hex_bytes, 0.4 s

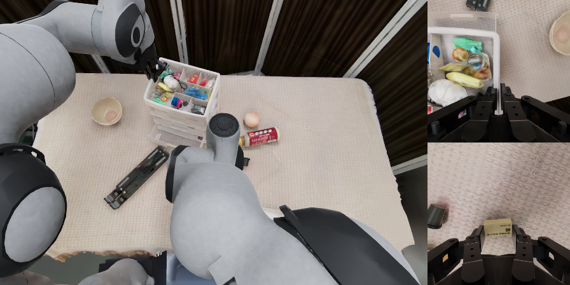R 26 806 243, 0 100 3, -96 1 -28, 38. L -197 619 473, 1 100 -1, -95 1 31, 5. Camera 842, 0 93 37, 100 -1 0

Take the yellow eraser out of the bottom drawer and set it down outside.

8017F88448157FF812FFF800800800800800800FFA
